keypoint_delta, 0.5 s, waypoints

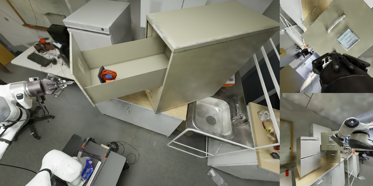R -366 492 400, 88 20 43, -16 -72 67, 0. Camera 1224, 0 83 56, 100 0 0

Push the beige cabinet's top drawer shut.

R509505495498494511496495511
